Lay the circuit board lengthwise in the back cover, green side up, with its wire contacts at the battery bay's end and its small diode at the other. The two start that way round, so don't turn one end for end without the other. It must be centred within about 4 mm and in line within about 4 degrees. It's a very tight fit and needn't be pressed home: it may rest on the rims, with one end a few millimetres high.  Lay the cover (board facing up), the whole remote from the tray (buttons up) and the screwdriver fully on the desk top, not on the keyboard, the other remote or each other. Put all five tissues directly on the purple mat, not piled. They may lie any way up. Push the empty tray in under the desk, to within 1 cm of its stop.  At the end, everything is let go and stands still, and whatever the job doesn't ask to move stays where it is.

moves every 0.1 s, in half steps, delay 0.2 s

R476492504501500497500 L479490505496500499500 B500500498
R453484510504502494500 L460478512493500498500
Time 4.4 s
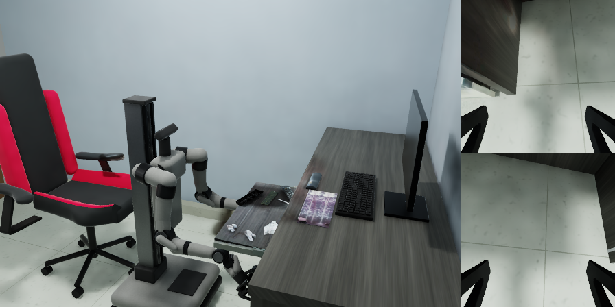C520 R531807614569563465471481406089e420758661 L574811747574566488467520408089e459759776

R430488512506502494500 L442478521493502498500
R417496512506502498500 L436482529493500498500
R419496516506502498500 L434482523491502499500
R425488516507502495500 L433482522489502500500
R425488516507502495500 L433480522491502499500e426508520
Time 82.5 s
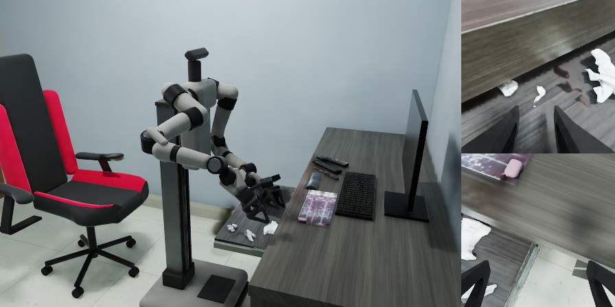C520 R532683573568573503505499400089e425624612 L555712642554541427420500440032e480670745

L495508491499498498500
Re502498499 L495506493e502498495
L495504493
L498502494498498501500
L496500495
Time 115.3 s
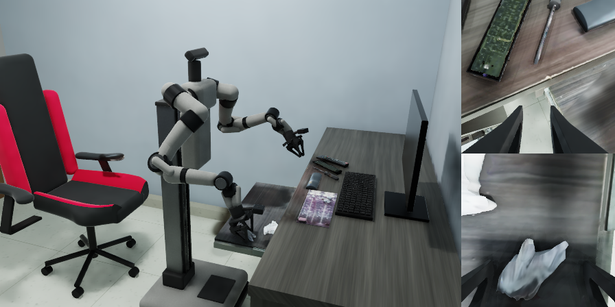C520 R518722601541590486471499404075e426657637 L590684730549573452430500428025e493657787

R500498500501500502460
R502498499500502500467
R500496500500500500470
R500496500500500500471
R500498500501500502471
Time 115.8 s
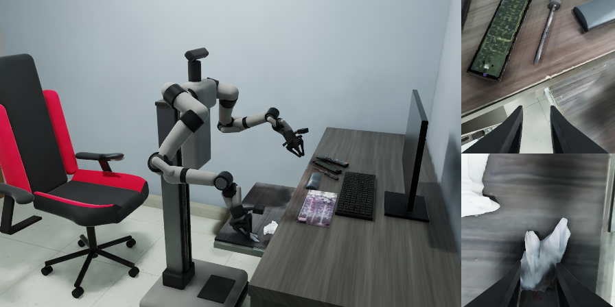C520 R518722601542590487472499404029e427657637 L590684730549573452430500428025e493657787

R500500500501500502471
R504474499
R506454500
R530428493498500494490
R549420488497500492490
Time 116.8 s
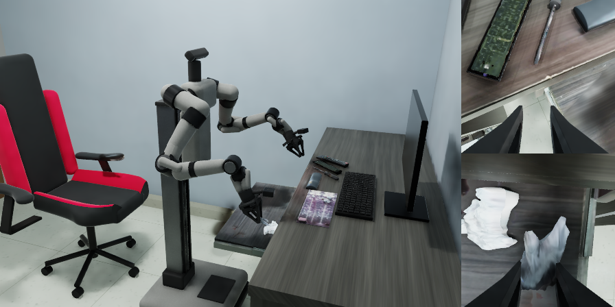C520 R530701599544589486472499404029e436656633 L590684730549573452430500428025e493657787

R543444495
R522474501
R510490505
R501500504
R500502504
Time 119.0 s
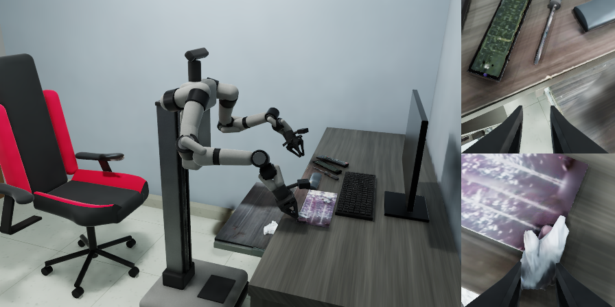C520 R562689585553585503506500400028e460630614 L590684730549573452430500428025e492657787

R547496489499490496490
R540492494500490496490
R530490495501494497490
R520498497
R513506501499496498490
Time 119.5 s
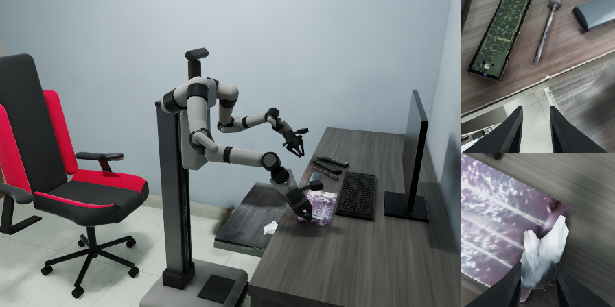C520 R573689580555583507513500401028e472626617 L590684730549573452430500428025e493657787

R510510503
R506512500
R508510499
R510506498
R508500499
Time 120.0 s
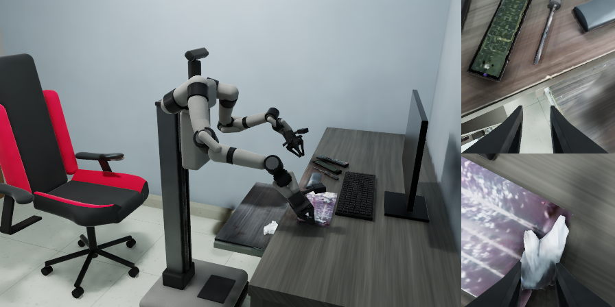C520 R575692580555583508514500401028e476626618 L590684730549573452430500428025e493657787

R504498500
hold
R501496497
R501496497
R502496499
R501496497
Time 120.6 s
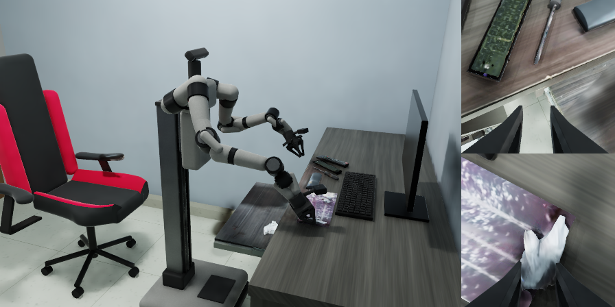C520 R576693580555583508515500401028e477626619 L590684730549573452430500428025e493657787

R501496497
hold
hold
R502498499499498498522
R502498499500498500522
R498500501500500500520
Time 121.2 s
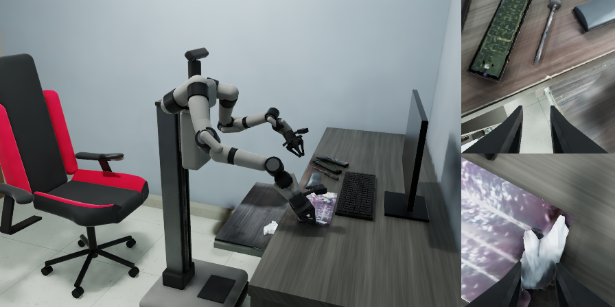C520 R576693580556583508515499401029e477626619 L590684730549573452430500428025e493657787

hold
hold
R497504497
R497502499
hold
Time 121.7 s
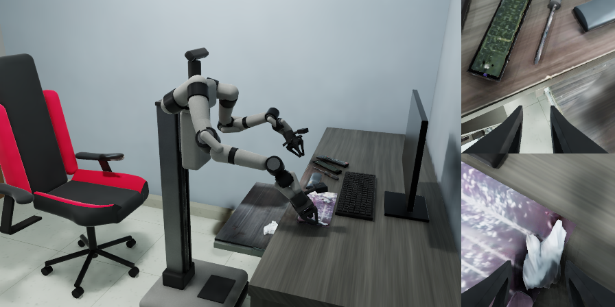C520 R577692581556582509517499401049e477626619 L590684730549573452430500428025e493657787

hold
hold
R498500501500500500460
R498500501500500500460
R500500500500500500465
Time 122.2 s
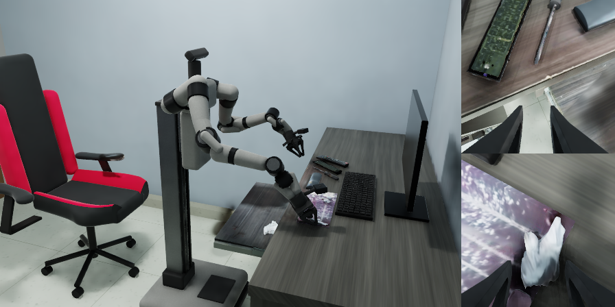C520 R577693580556582509516499401042e477626619 L590684730549573452430500428025e493657787

R499500498501500502476
R500498500500500500476
R499498498500500500476
R505490507
R507484514
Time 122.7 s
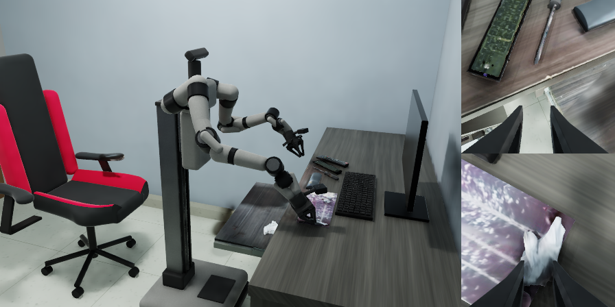C520 R577693580556582509516499401025e477626619 L590684730549573452430500428025e493657787

R512486521
R509496518
R506504517
R505506519
R506510517
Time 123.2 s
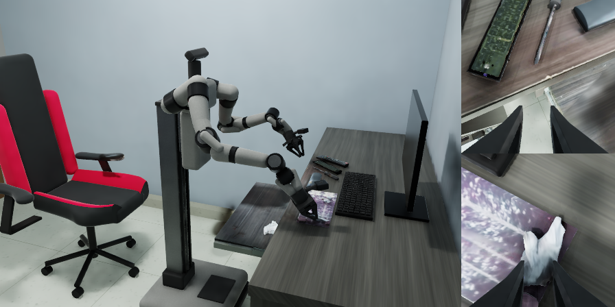C520 R578690582556582508515499401025e477626619 L590684730549573452430500428025e493657787

R507514519
R506514517
R501512508
R500506504
R501504504
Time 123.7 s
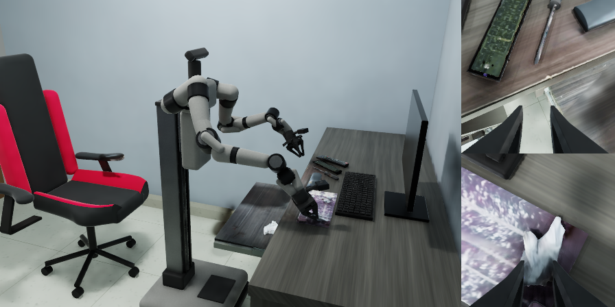C520 R579691585556582508515500401025e478627620 L590684730549573452430500428025e493657787

R501504504
R502502506
R501502504
hold
hold
hold
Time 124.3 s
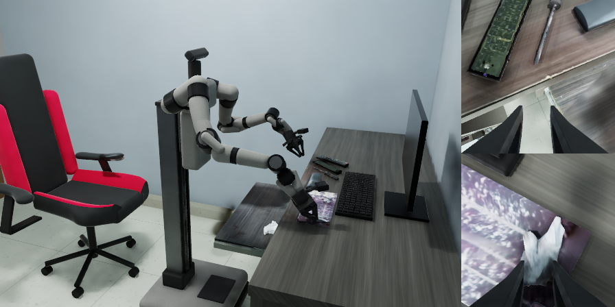C520 R579692585556582508515500401025e478627620 L590684730549573452430500428025e493657787

R500498500500500500526
R500498500500500500526
R501498502500500500522
R500498500500500500505
hold
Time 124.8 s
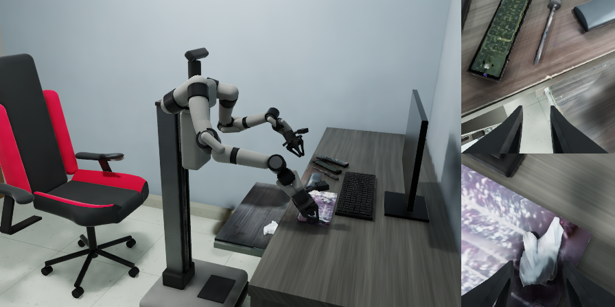C520 R579692585556582508516499401048e478627620 L590684730549573452430500428025e493657787

hold
R491476499500500500535
R480454497500500500535
R457456505499502503522
R438470512498506505500
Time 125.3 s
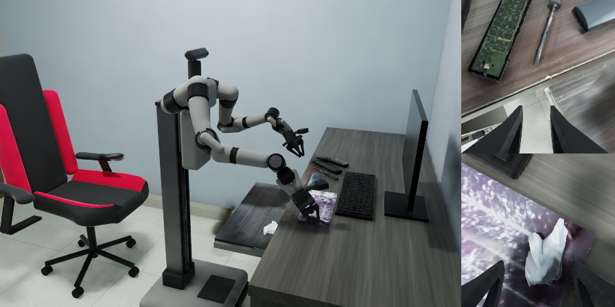C520 R579690587556582510516500401071e476627619 L590684730549573452430500428025e492657787

R440492518500506506500
R439508518501506508500
R439508525498506507500
R436514534498506507500
R434522535501506508500
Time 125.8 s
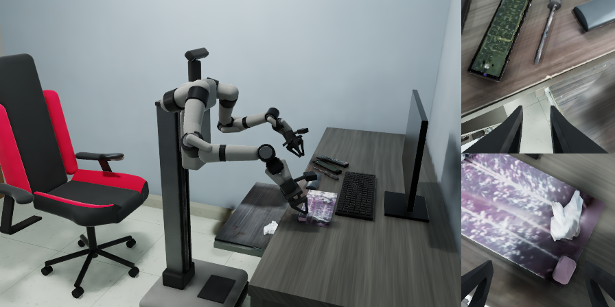C520 R567685593554584507514499401083e462629614 L590684730549573452430500428025e492657787

R433524533501506508500
R435522532500506506500
R436528534500506506500
R438536534499506509500
R440540533501506508500
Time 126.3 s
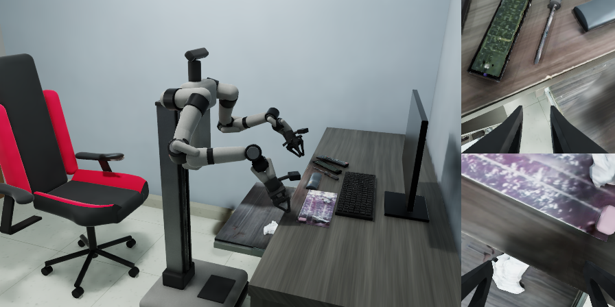C520 R552689602550586504509499400083e449636615 L590684730549573452430500428025e492657787

R446540528500506506500
R455538523500506506500
R463534520500504506500
R473522512
R484512508
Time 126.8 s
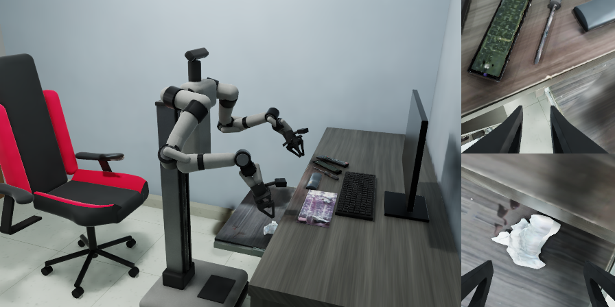C520 R539700610545589502505499400083e440643620 L590684730549573452430500428025e492657787

R487512505501502502500
R492508501
R494508500
R494506502499502498500
R494504500
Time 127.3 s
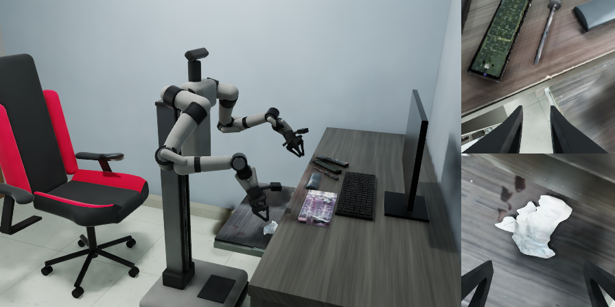C520 R535704612543590502504500400083e437645622 L590684730549573452430500428025e492657787

R494506500498502501500
R496506500e497496497
R497502499
hold
R500496496
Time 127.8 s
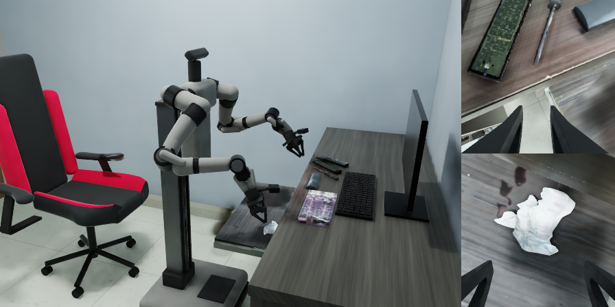C520 R534707613543590501503499400083e435646623 L590684730549573452430500428025e492657787

R501496497
R501496497
R501496497
R501496497
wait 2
R513518500500496500500
R523536500500490500500
R526542501500490500500
R526528497499492498500
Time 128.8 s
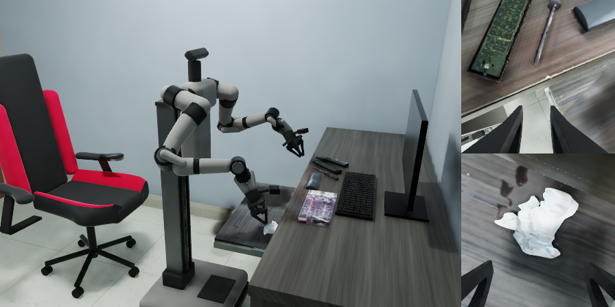C520 R534710614543590502505500400083e436645622 L590684730549573452430500428025e492657787

R525522499499494498500
R521518505501494497500
R515508505
R510506503
R511510502
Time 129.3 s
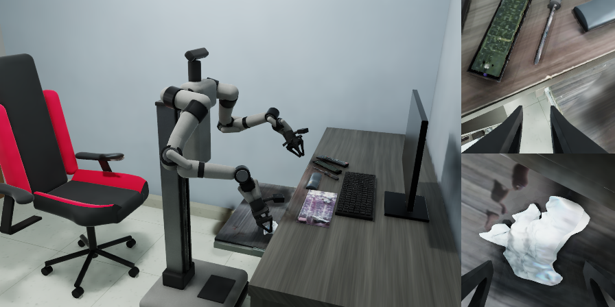C520 R539718613543590503510499401083e441645621 L590684730549573452430500428025e492657787

R510512505
R511508507
R508506505
R506506504
R504508505
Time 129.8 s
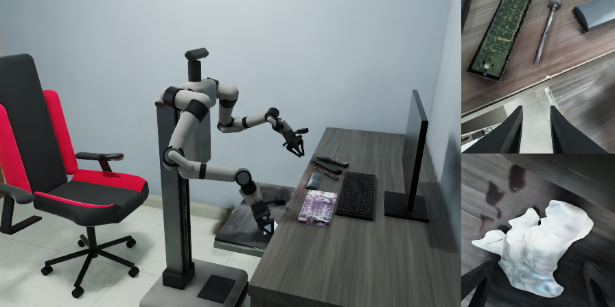C520 R540720613543590503510499401083e443646622 L590684730549573452430500428025e492657787

R504506505
R504502505
R504500505
R504500505
R504500505
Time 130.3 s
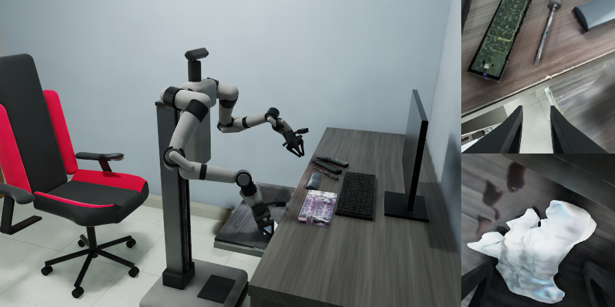C520 R540722613543590504510499401083e444646622 L590684730549573452430500428025e492657787

R504500505
R502500506
R502500506
R501500504
R501500504
R500500504
R500500504
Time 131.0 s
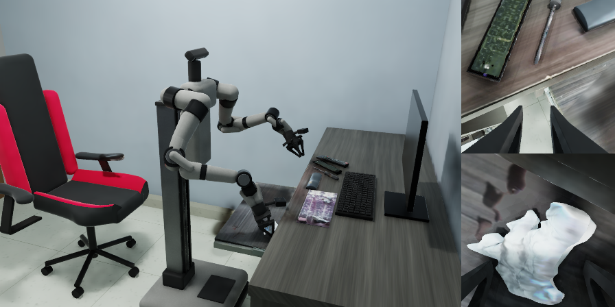C520 R541722613543590504511499401083e444646622 L590684730549573452430500428025e493657787

hold
R501498504
R501498504501500502460
R500500504501500502460
R499498496498500501460
R495500491498500501460
R495500493498502501460
R496500495498502501460
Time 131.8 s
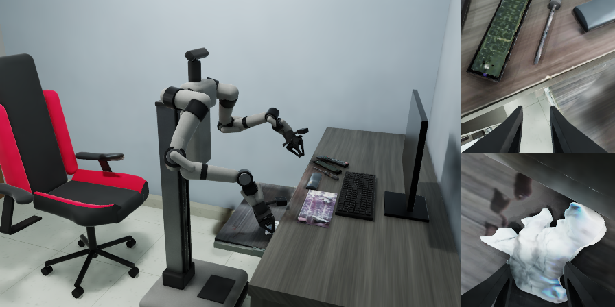C520 R542721614544590505512500401046e444646623 L590684730549573452430500428025e493657787

R497500497500500500460
R483482506
R471462515
R481426511
R494400502
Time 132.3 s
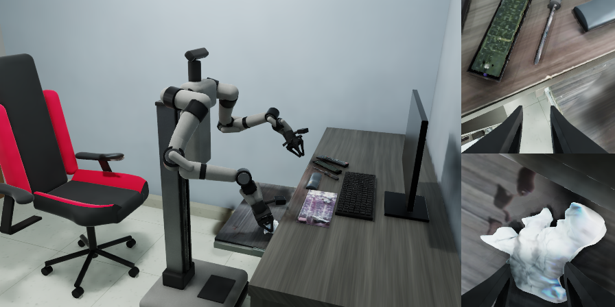C520 R540719615544590505512500401046e443645622 L590684730549573452430500428025e492657787

R506382498
R506382498
R505404502
R508420499
R506454498
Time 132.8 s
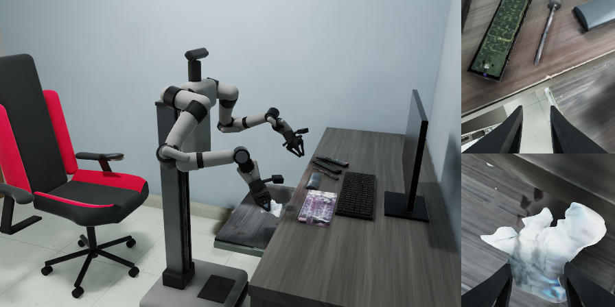C520 R537694617542590506511501401046e439641618 L590684730549573452430500428025e492657787

R508478497e505486492
R504492499e504488492
R505490496
R505492496
R506492498
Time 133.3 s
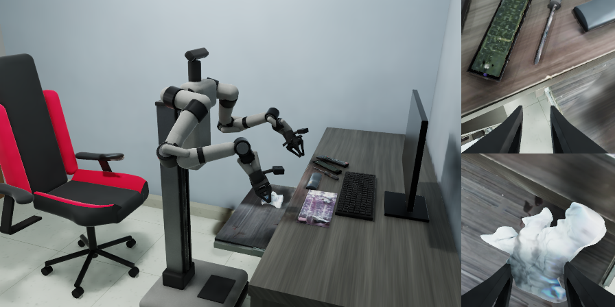C520 R537689617543590505512500401045e439639617 L590684730549573452430500428025e492657787

R506492498
R504494499
R502496499
hold
hold
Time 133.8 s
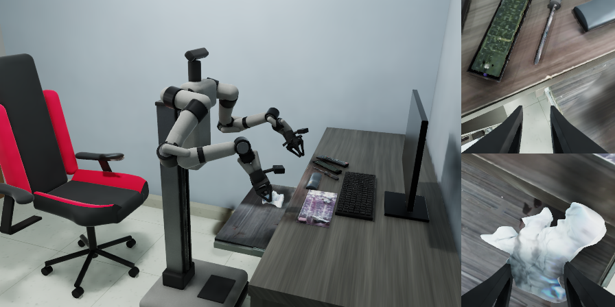C520 R538688617543590505512500401045e440639617 L590684730549573452430500428025e492657787

R524498495
R549498488
R571492484
R580486485
R577488489e570470493
R575488489e571466497
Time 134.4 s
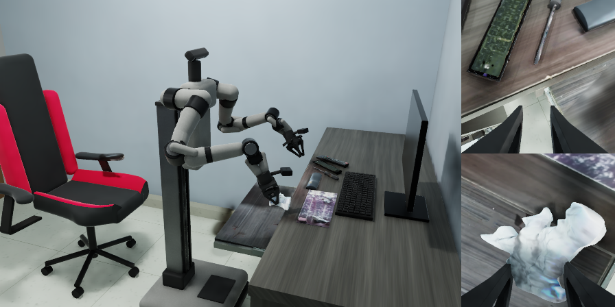C520 R547689614542591504511499401045e449636616 L590684730549573452430500428025e492657787

R576486487
R581486489
R553488500
R548492502
R551500498
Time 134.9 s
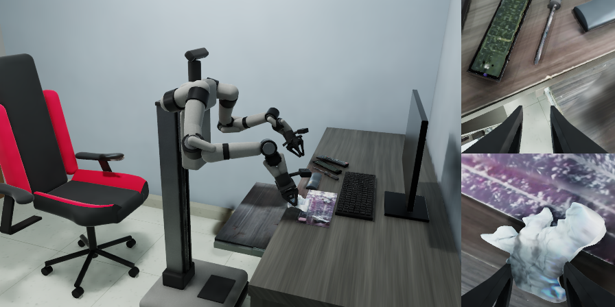C520 R564688610543590504510499401045e465630616 L590684730549573452430500428025e493657787

R552500498
R548492504
R534494505
R519508506
R513514506
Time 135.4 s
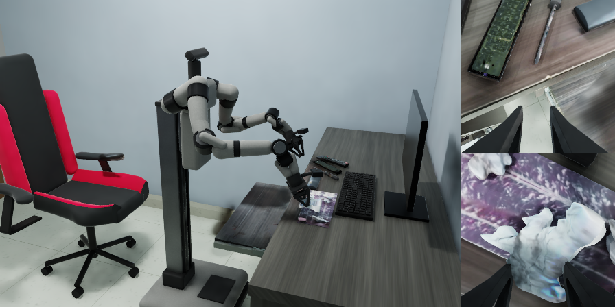C520 R574688608543590504510499401045e475627619 L590684730549573452430500428025e492657787

R509518507
R507516508
R509512507
R508514505
R508514505
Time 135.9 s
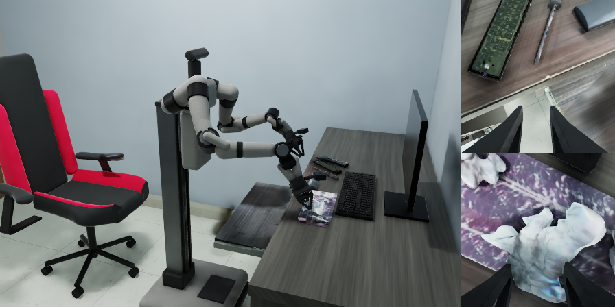C520 R577691607544590504510499401045e478627621 L590684730549573452430500428025e492657787

R505508509
R503502509
R501502508
R501500508
R501502508
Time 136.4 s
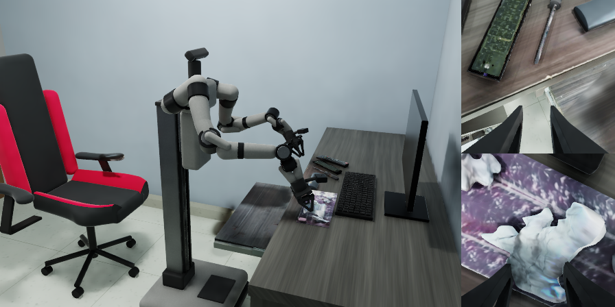C520 R578693607544590504510499401045e479627622 L590684730549573452430500428025e492657787

R501502508
R500502506
R500502504
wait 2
R499500503501500502524
R499500503501500502524
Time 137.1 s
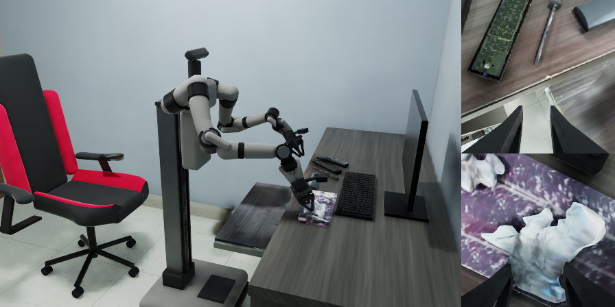C520 R578693608544590504511499401044e480627622 L590684730549573452430500428025e492657787

R498500501501500502522
R499496496498502501505
R498496494
R500496496
R501496497
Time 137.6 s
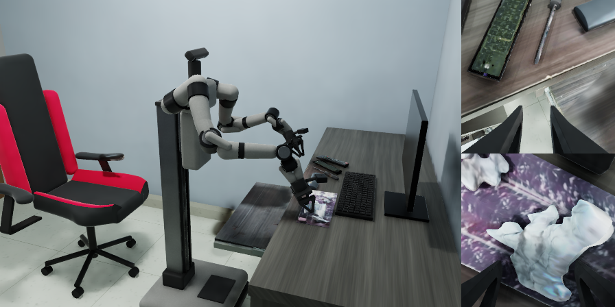C520 R578694608543590505511500401067e480627622 L590684730549573452430500428025e492657787

hold
hold
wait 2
R493476498
R486452497
R468452512501504491500
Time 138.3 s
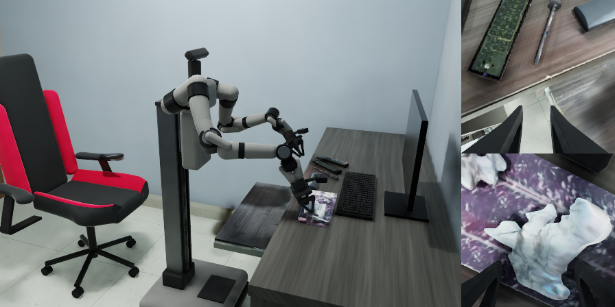C520 R578693609542591504511499401067e479628622 L590684730549573452430500428025e492657787

R447470519498510484500
R444504527500506489500
R438536535502508493500
R442528540501512485500
R445524548501510480500
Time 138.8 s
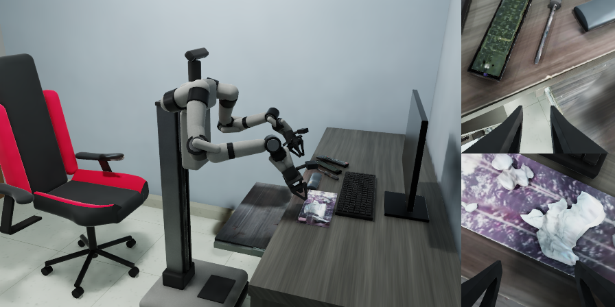C520 R570684614553585500506497400067e464636620 L590684730549573452430500428025e492657787

R444540550501510480500
R446540550501512478500
R458534543500510483500e430568564
R465542538499512479500e433566578
R473546548502514471500
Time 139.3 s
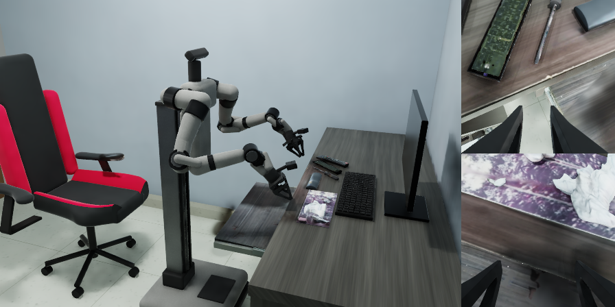C520 R559689625567574494497495400067e448651628 L590684730549573452430500428025e492657787

R477542542504508482500
R485550535503510484500
R502546529497512475500e471538583
R495548534502510482500e476536586
R492556537506506487500
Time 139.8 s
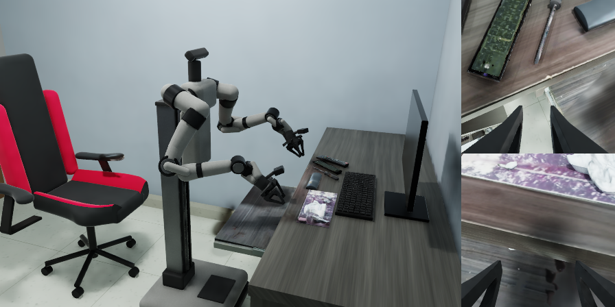C520 R556697632580558485486494401067e436662642 L590684730549573452430500428025e492657787

R507536525500506483500
R508534521501506485500e499518562
R501532521502506489500e500518568
R500522517504504492500
R501516508500502494500
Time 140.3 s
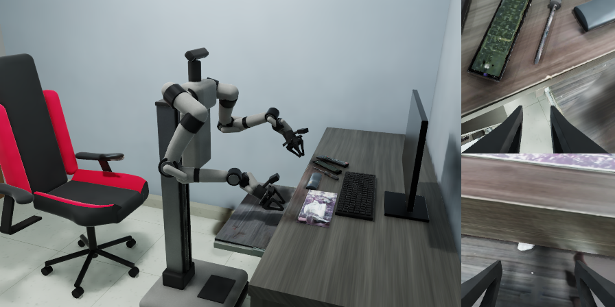C520 R557707638586547480479497402067e433668657 L590684730549573452430500428025e492657787

R503512508500502494500
R502514510500502494500e503508544
R500514513502502493500e504508552
R498518511504502494500
R498516507500502496500
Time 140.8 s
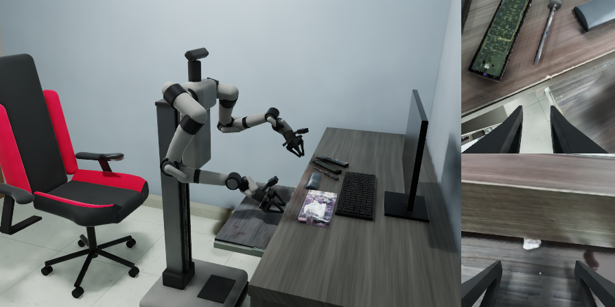C520 R558711640588542477476498403067e434670666 L590684730549573452430500428025e492657787

R499510503
R499504503e502502523
Re501500521
R497502503
hold
